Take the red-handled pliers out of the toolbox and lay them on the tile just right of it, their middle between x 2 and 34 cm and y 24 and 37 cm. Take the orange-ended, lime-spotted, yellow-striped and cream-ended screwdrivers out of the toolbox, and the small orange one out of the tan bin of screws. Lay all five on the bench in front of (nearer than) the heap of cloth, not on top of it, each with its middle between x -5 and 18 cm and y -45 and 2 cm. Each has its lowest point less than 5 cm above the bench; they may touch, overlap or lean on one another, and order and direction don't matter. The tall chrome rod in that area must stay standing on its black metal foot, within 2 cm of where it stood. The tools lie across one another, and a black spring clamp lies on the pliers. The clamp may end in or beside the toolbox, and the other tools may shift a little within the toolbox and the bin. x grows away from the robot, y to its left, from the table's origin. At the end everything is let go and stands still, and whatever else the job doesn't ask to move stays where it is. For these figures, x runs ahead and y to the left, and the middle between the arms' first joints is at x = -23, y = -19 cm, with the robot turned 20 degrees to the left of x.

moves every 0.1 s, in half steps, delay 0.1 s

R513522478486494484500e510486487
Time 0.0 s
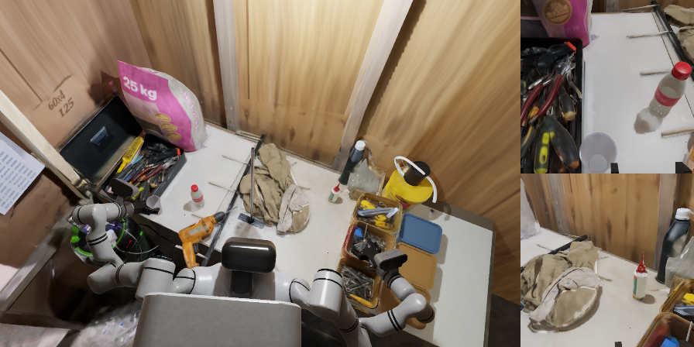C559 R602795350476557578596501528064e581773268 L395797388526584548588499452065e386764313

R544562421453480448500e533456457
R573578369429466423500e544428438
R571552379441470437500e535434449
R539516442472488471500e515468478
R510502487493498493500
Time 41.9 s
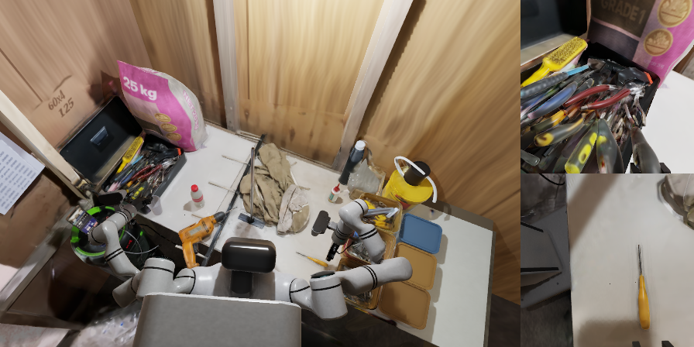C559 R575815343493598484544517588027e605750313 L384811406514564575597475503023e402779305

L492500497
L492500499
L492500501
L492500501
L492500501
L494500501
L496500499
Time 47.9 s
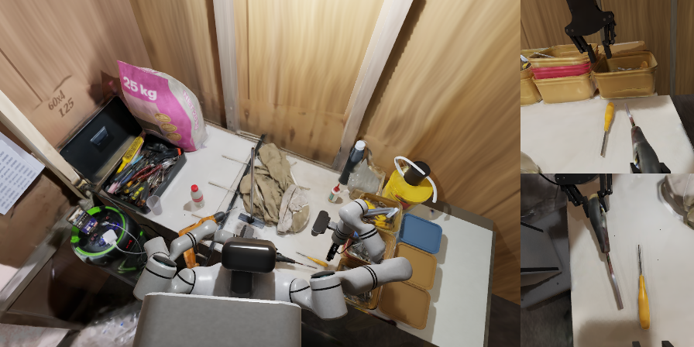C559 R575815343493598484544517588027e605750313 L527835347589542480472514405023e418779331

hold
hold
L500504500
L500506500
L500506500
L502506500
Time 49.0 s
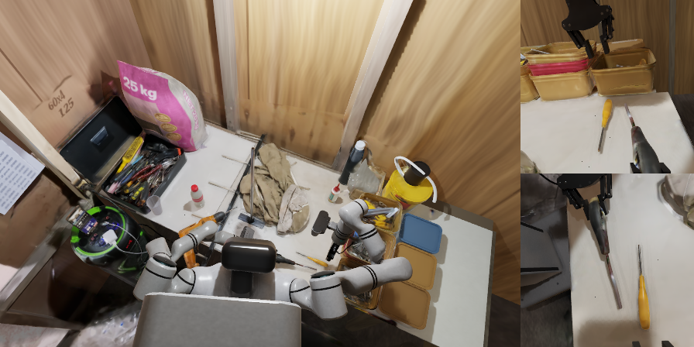C559 R575815343493598484544517588027e605750313 L527838346589541480472514405023e419779331

L497508504
L495510505
L498508500
L500504500
L500504500
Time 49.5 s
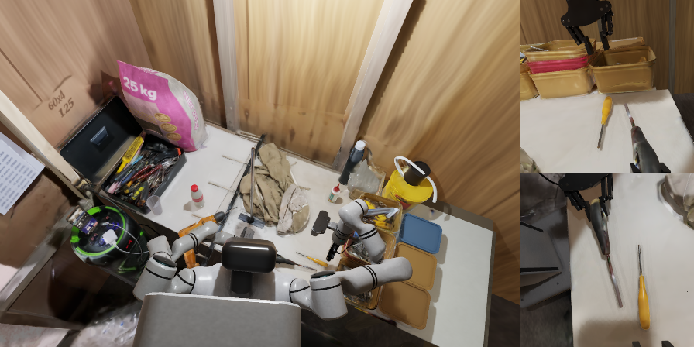C559 R575815343493598484544517588027e605750313 L527840346589542480472514405023e420779332

L500506502
L502506502
L502506502
L500504500
L500504500e497494508
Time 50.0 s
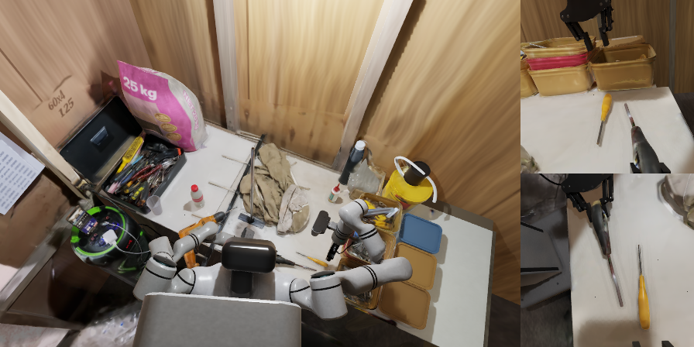C559 R575815343493598484544517588027e605750313 L527841346589542480472514405023e421779332

L500504502e497494510
L497508504
L497510504
L498508500
L500508500
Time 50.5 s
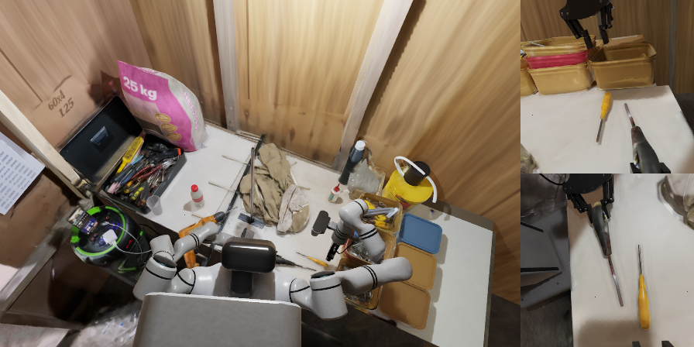C559 R575815343493598484544517588027e605750313 L527843346589541480472514405023e422779333

L498510502
L498510502
L498512502
L500500500500500500490
L500500500
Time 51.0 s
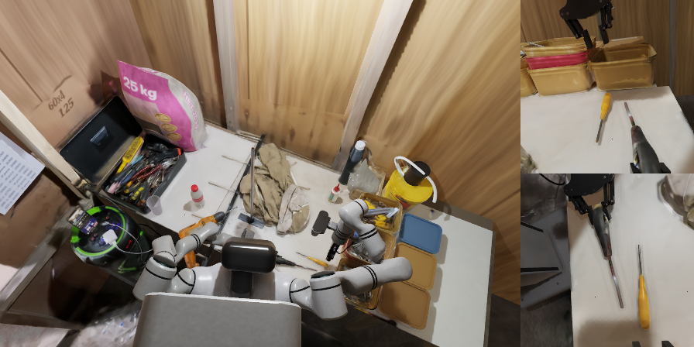C559 R575815343493598484544517588027e605750313 L528843346589540480472513405023e423780333

hold
L496504503
L496504503
L498502500
hold
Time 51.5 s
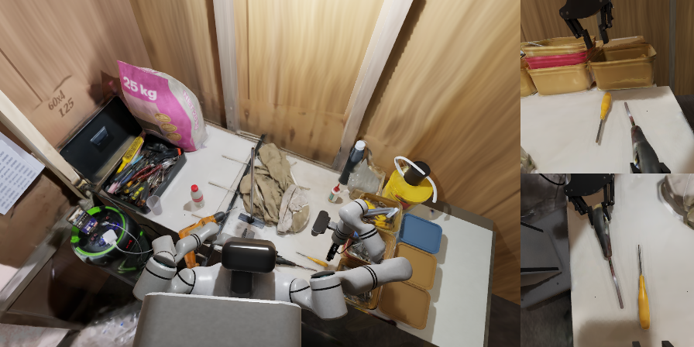C559 R575815343493598484544517588027e605750313 L528843346589541480472513405023e423779333

hold
L498500502500500500514
L498496502500500500511
L488492504500500500509
L478490505
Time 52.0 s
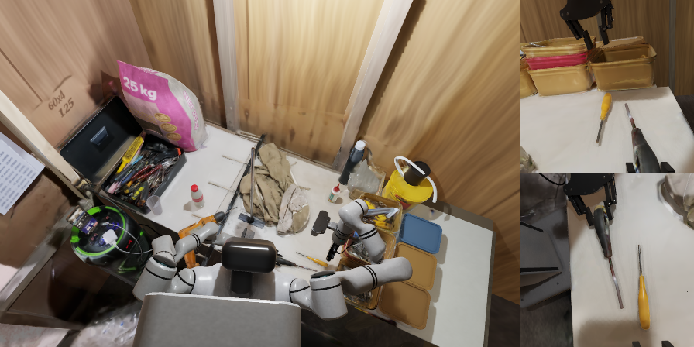C559 R575815343493598484544517588027e605750313 L527842346589540480472514405033e421779333

L475494505
L482454502500500502492
L488412502501498504492
L458416518506496515495
L428442532508492529500e413384570
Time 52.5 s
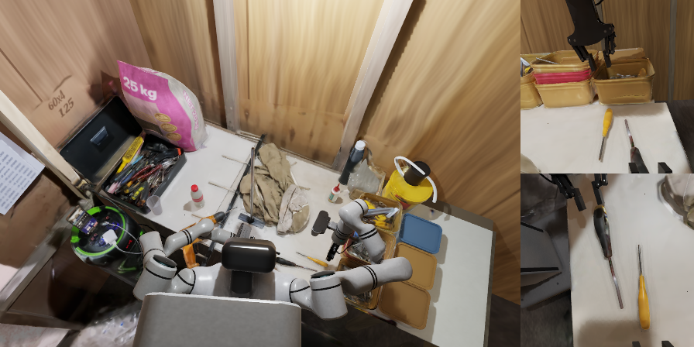C559 R575815343493598484544517588027e605750313 L522827347588544480473510404026e410768338

L417448540513492537500e428352582
L415446542513492537500
L415444544515494536500
L415444542513494537500
L417440543515494536500
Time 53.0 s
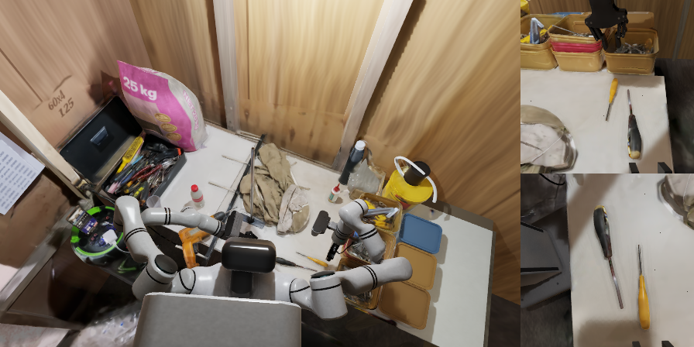C559 R575815343493598484544517588027e605750313 L501813354570571490479507402026e397732352

L417440540513492537500
L419440539511494537500
L418440537509492537500
L422436535509490535500
L422438533509492535500
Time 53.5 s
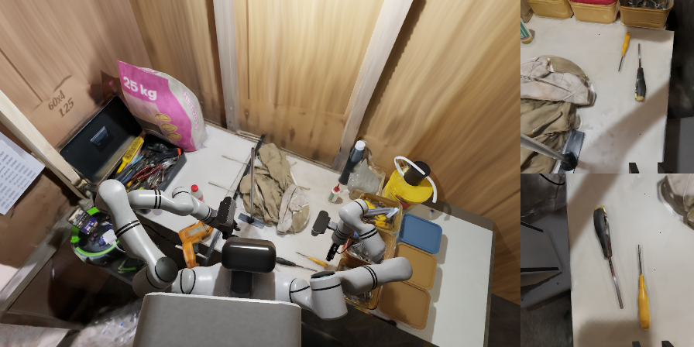C559 R575815343493598484544517588027e605750313 L479798363543590500485507401026e399702350

L422438533509492535500
L421436531507490535500
L456460518505494520500
L491486507
hold
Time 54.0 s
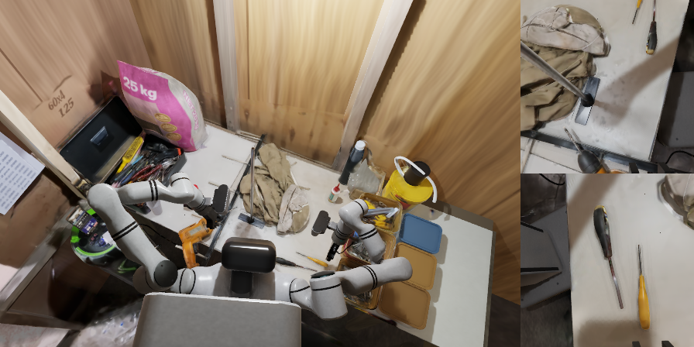C559 R575815343493598484544517588027e605750313 L465788368522597506489509401026e401690344

hold
L501500506e500502502
L499498522502496500500e495510505
L496498543506492497500e487524508
L485498565507486495500e477534507
L471500583509478495500e471544506
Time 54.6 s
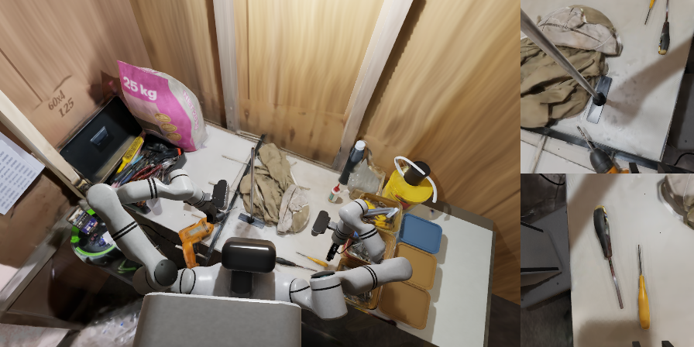C559 R575815343493598484544517588027e605750313 L464786377524596512495513401026e398695345

L455500597511472494500e464554503
L431504602509464493500e459562497
L401510604507456493500e456566488
L370516596505448495500e455570480
L341524580504442497500e454570472
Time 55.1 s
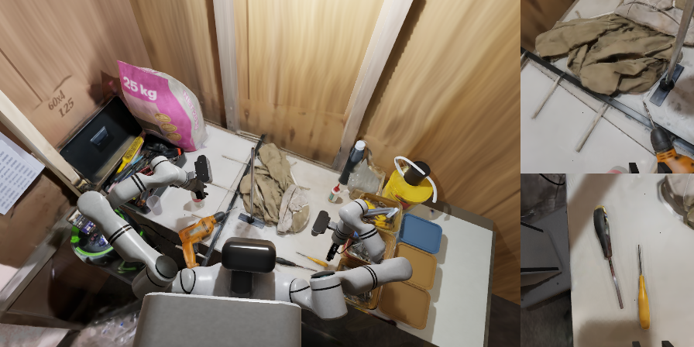C559 R575815343493598484544517588027e605750313 L444785405522593530530523408026e388709342

L316534557500438500500e456568461
L300542527496436501500e460564455
L296546495494436501500e463560449
L302550466492438501500e468552446
L323548447490444501500e475542449
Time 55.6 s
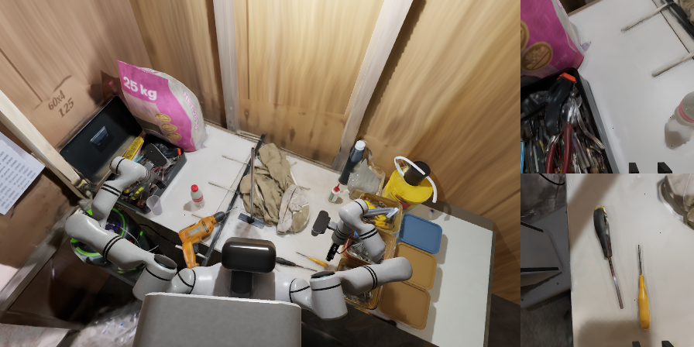C559 R575815343493598484544517588027e605750313 L393793412502593537575523439026e379724332

L355542439490454501500e482534458
L396532445492466501500e488524467
L441522464494480501500e493514481
L480510485498492498500e499508494
L497504496
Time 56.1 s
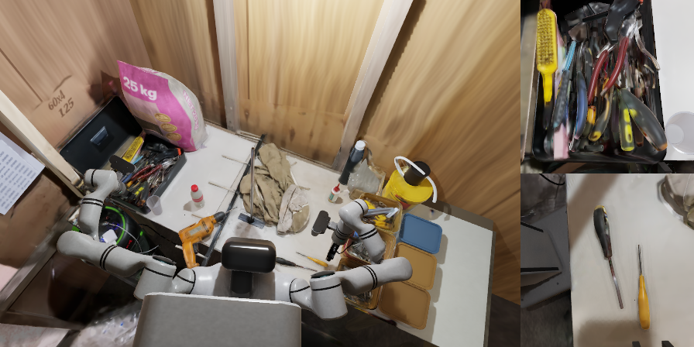C559 R575815343493598484544517588027e605750313 L370800402492595531589521459026e375730325

L500504498
hold
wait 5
L502504516504502501500e503508506
L508518557514512502500e510532515
L516532607527522504500e522560529
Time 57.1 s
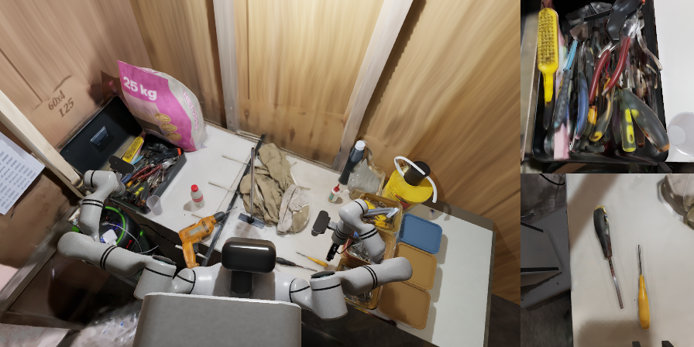C559 R575815343493598484544517588027e605750313 L369801406492593535587524457026e377734326

L528546635535526507500e535580538
L541558640536530511500e548590540
L551566624532532516500e560590538
L558566601526528517500e563580532
L556556573518522516500e556562525
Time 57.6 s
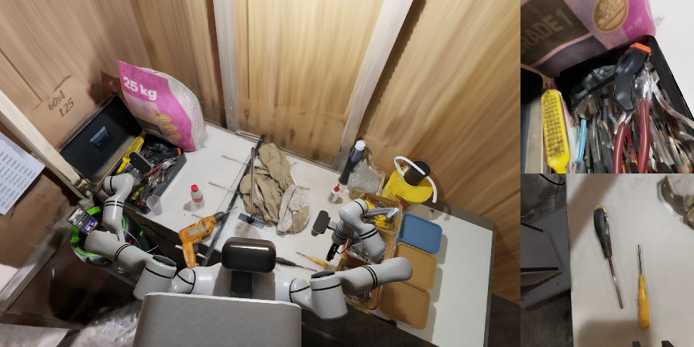C559 R575815343493598484544517588027e605750313 L377816438493578562568549446026e386752334

L542534543512514511500e536536515
L523512519504506503500e515514506
L505500505
L503496504
L503498504
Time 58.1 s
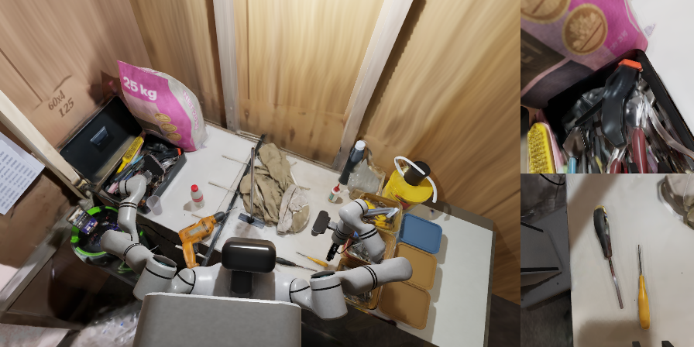C559 R575815343493598484544517588027e605750313 L382820443494575566563554444026e393758336

L503496504
L502496502
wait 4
L498504502
L499506504
L503504508
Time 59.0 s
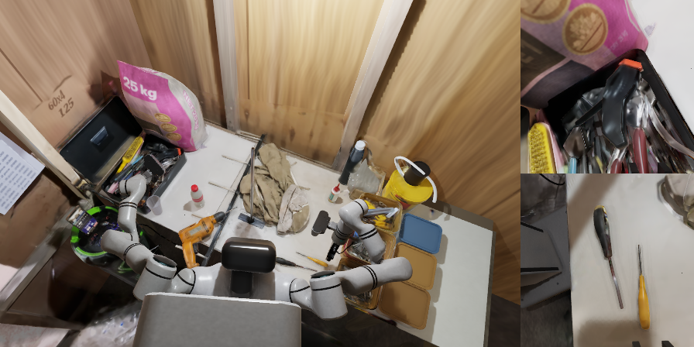C559 R575815343493598484544517588027e605750313 L381821443493575565563554444026e393758337

L505504509
L505504505
L505504505
L505504507
L505504507
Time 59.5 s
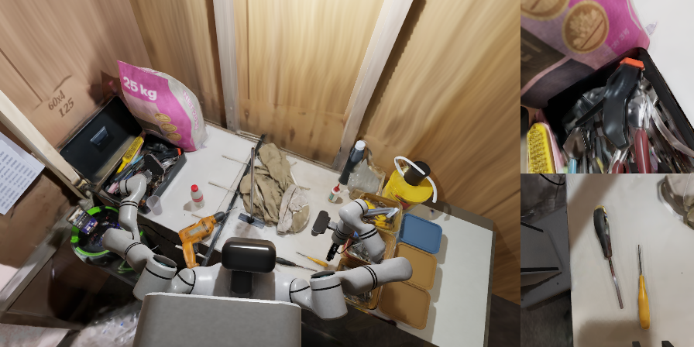C559 R575815343493598484544517588027e605750313 L381822444493575566563554444026e394758338

L505504507
L505504505
L505504505
L505506507
L505506507
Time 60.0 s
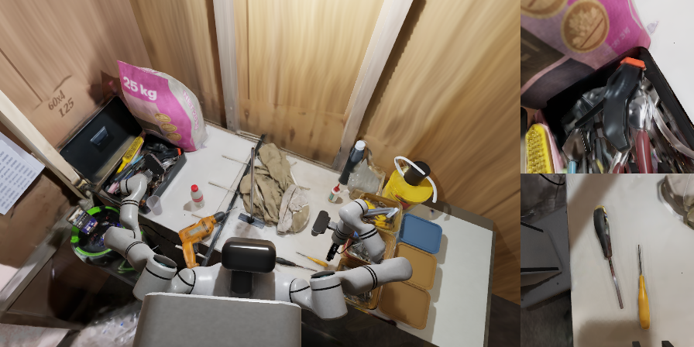C559 R575815343493598484544517588027e605750313 L381823446493575566563554444026e395758339

L505504507
L505502505
L505504505
L505506507
L505504507
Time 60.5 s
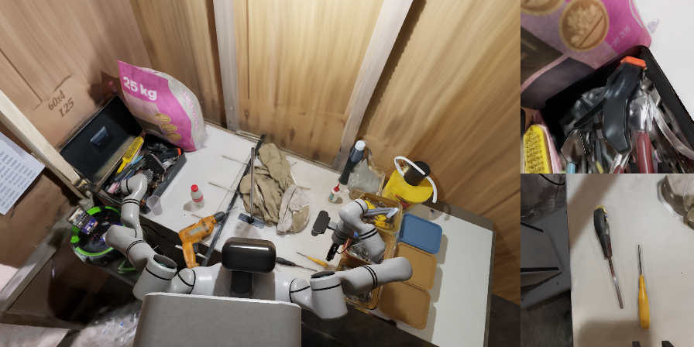C559 R575815343493598484544517588027e605750313 L381824447493575566563554444026e396758341

L505504507
L505506505
L504508503
L500500500
L500500500
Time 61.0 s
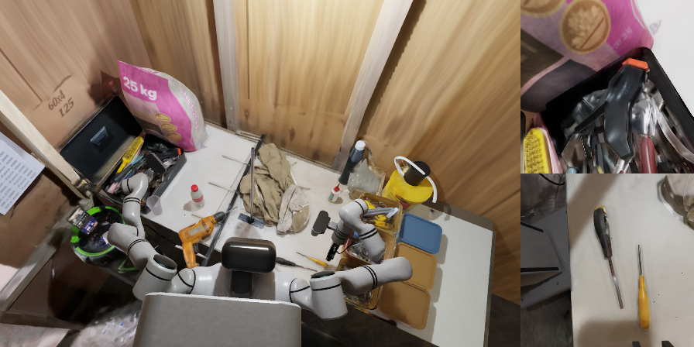C559 R575815343493598484544517588027e605750313 L382824448494575566563555444026e397757342

hold
hold
hold
L500502498
L501504496
L501502496502500500475
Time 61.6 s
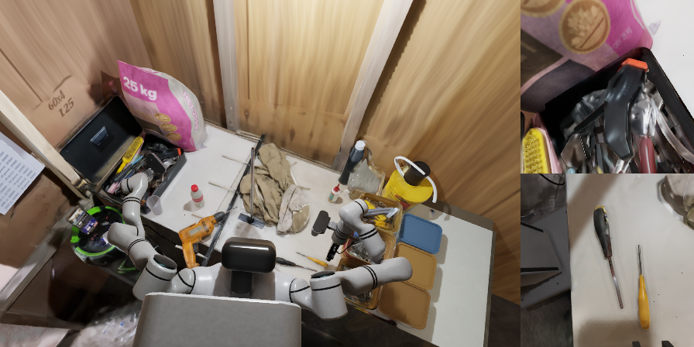C559 R575815343493598484544517588027e605750313 L382824448494575566563554444026e397757342

L501504496502500500475
L502504498500500500487
L502502500500500500487
L502502500500500500487
L501500496496498503490
L503496494495496505490
